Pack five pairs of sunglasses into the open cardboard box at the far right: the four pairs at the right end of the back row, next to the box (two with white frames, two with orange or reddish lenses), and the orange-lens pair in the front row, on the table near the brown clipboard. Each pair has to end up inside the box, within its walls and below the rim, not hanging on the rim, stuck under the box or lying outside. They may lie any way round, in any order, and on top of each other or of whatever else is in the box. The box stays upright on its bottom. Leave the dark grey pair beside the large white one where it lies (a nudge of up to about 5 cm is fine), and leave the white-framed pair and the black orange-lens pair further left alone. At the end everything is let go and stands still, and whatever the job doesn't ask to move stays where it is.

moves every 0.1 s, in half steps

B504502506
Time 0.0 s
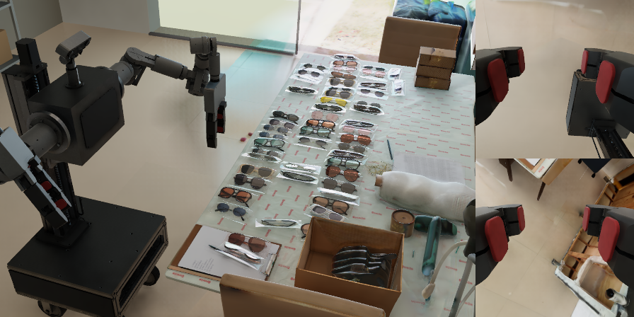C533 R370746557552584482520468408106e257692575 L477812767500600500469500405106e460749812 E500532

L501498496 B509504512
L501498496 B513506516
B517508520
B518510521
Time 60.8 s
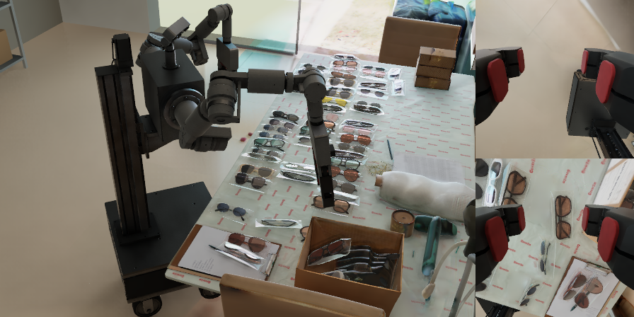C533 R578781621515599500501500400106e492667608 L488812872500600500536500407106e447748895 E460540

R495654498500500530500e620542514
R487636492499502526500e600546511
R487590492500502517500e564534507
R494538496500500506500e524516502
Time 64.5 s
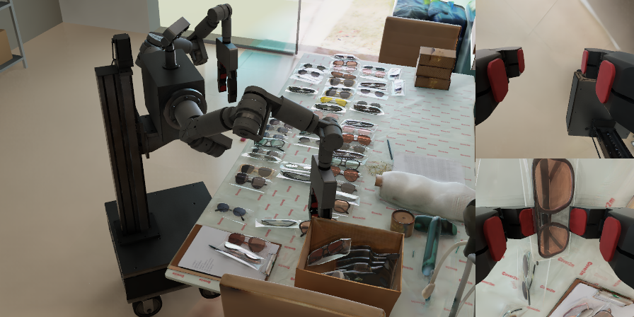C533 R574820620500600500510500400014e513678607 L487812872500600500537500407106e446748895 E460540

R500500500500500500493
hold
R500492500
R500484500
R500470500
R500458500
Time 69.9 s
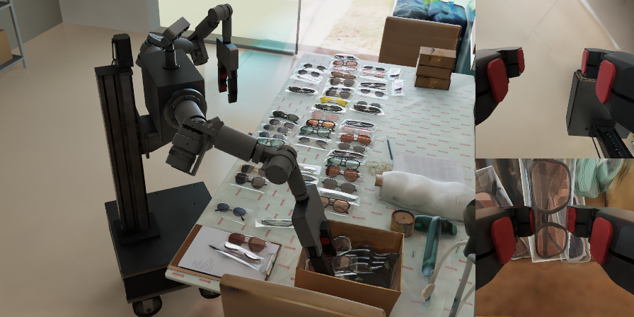C533 R575806558536593490472500404048e469688579 L488812872500600500536500407106e447748895 E460540

R498486501500500500526
R498482501500500500510
R496464501500500500511
R494448502500500500512
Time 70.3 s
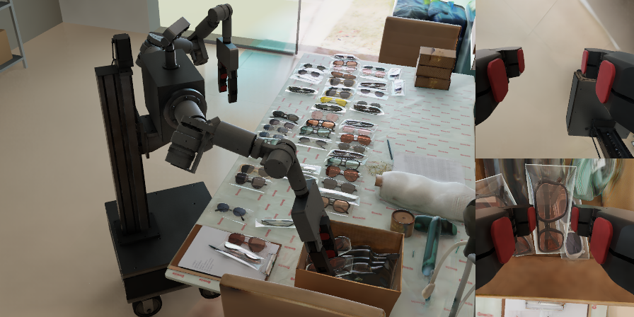C533 R575802558536593490472501404071e468687580 L488812872500600500536500407106e447748895 E460540

R492434501500500500519
R490426502500500500517
R491422503500500500520
R492422503500500500514
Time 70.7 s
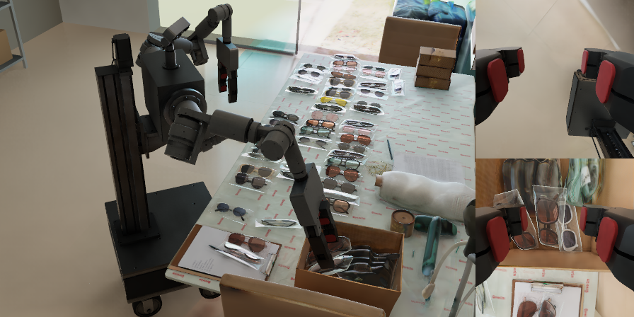C533 R573786559536593490472501404100e466683584 L488812872500600500536500407106e447748895 E460540

R499432520500500500505
R507442536
R508454535
R508464529
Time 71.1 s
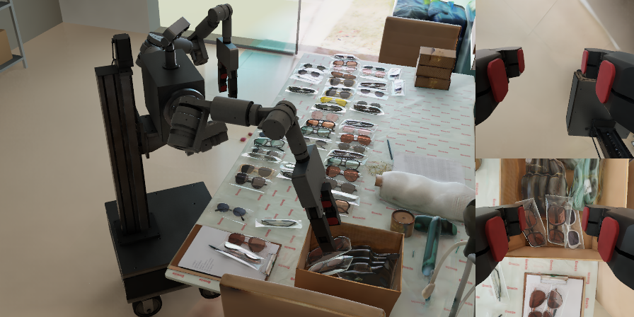C533 R574773565536593490472501404106e467677589 L488812872500600500536500407106e447748895 E460540

R504482516
R499496504
hold
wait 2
R500500500e506498504
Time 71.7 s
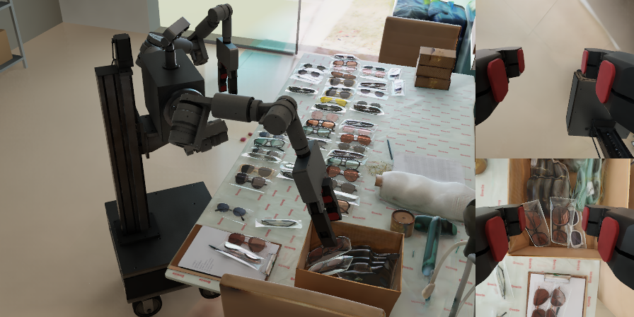C533 R575771567537593491472501404106e467675591 L488812872500600500536500407106e447748895 E460540

R503494503501504502500e515490512
R509484507499508504500e528480524
R516476514499510504500e541472536
R523474523500510506500e552468549
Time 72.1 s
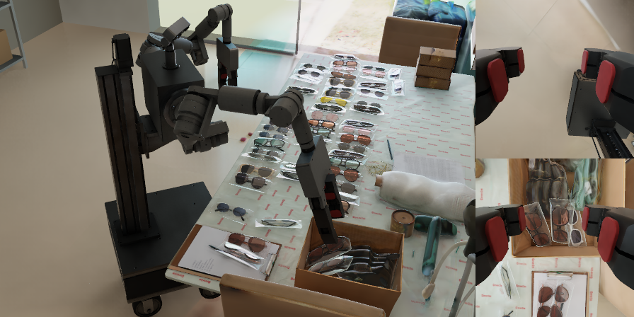C533 R577767568533594488466500406106e474671597 L488812872500600500536500407106e447748895 E460540

R535472538498512507500e566466559
R548474555498510507500e576470570
R559480574498508507500e586476579
R568492594498506507500e597486586
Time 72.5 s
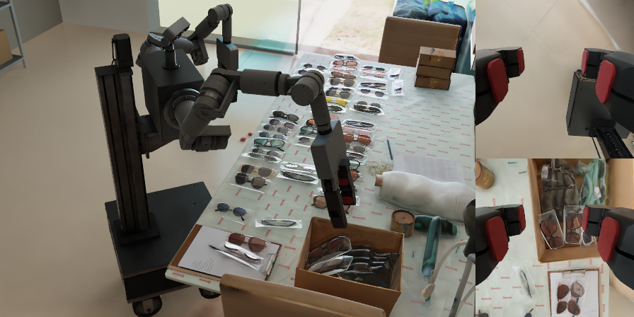C533 R586762577528595485460497408106e488665609 L488812872500600500536500407106e447748895 E460540

R574510618499502509500e603500590
R576528639502498510500e608516593
R572550657502494512500e607530595
R559572670505490515500e602544595
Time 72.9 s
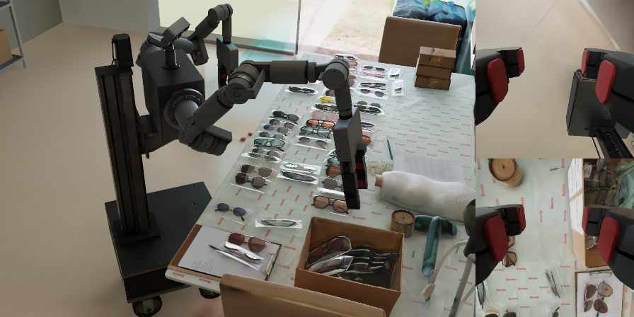C533 R603768609521597486462495408106e511669630 L488812872500600500536500407106e447748895 E460540

R543590678508488516500e597556591
R527600680508488516500e584564585
R507606674509488518500e572568576
R490604661509488518500e562570567
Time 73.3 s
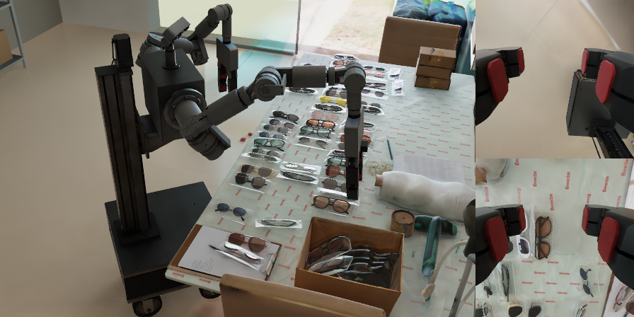C533 R608788646510599493470497405106e528681647 L488812872500600500536500407106e446748895 E460540

R479596642509490518500e548566557
R475580615507492514500e537558544
R475562583507494513500e522542532
R483536548505496507500e513526519
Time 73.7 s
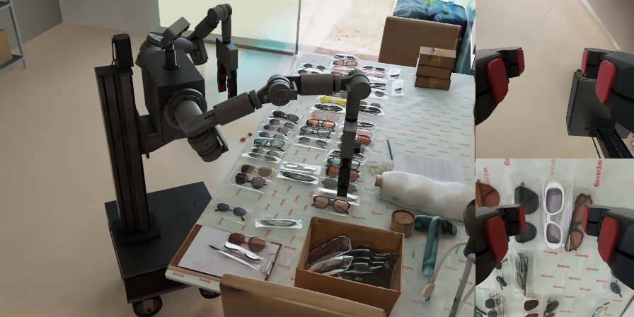C533 R604803668501600499476499403106e535692656 L487812872500600500537500407106e446748895 E460540

R494514519e503508508
R499504504
hold
hold
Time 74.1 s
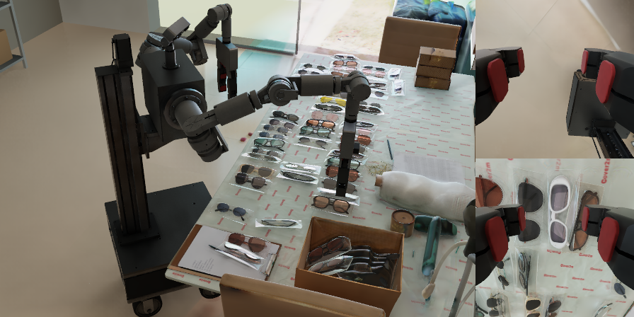C533 R603804670500600500476500403106e535692657 L487812872500600500537500407106e446748895 E460540

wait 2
R497508499
R495514498500498500500
R494516496500496500478
R494516496500498500478
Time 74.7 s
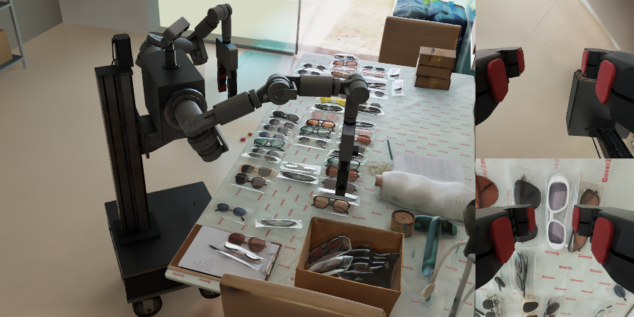C533 R602806669500600500477500403079e534691657 L487812872500600500537500407106e446748895 E460540

R493522498500500500488
R495526498500500500478
R497520499500498500512
R500520500500498500490
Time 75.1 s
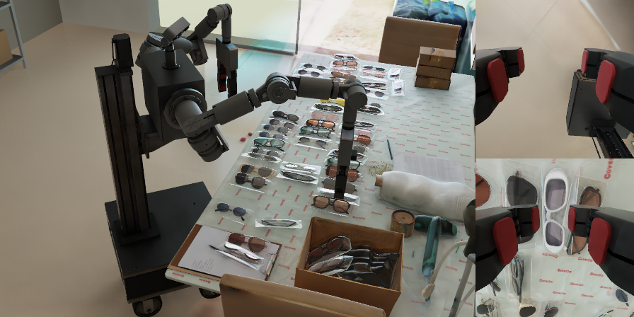C533 R601810668500600500477500403059e534690657 L487812872500600500537500407106e446748895 E460540

R500524500
R499524498500500500508
R499522498500500500493
R499518496500500500496
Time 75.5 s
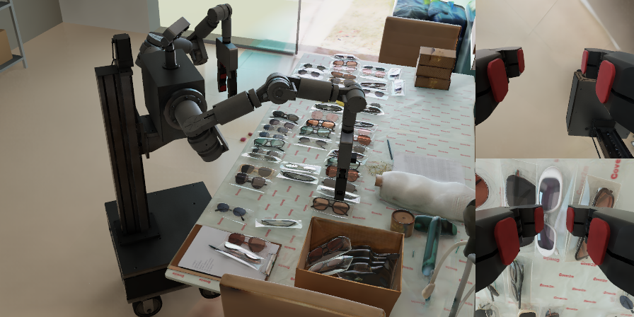C533 R602814669501600501478501403043e534691657 L487812872500600500537500407106e446748895 E460540

R499514496500500500490
R498514494500500500496
R499512496500500500490
R499512498
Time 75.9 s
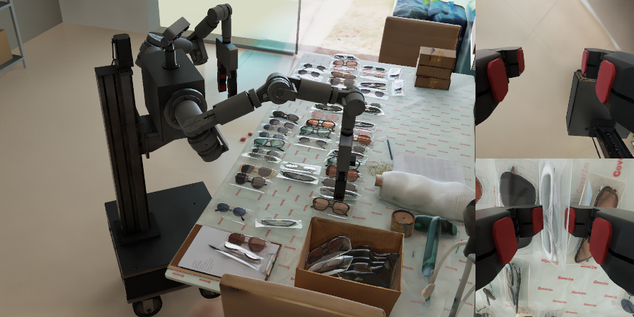C533 R601817669500600501478501402035e534691657 L487812872500600500537500407106e446748895 E460540

R500510500500500500491
R500508500
R500508500
R500508500500500500483
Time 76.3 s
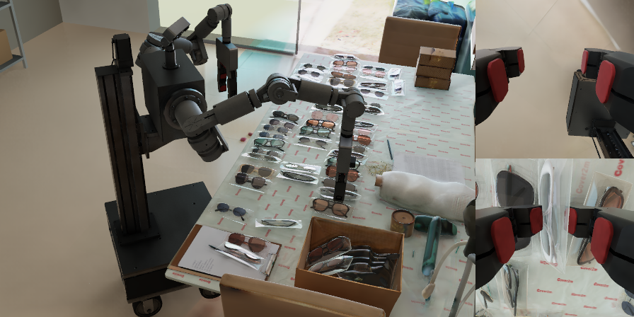C533 R601818668500600500478500402029e534691657 L487812872500600500537500407106e446748895 E460540

R500510500500500500487
R500506500500500500489
hold
hold
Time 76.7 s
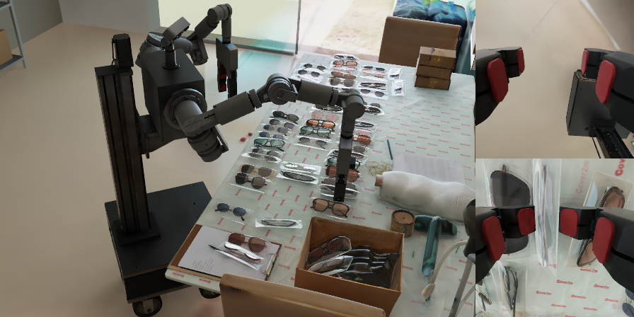C533 R601820668500600500478500402009e535691657 L487812872500600500537500407106e446748895 E460540

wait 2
R500492500
R500484500
R498470501
R500458500
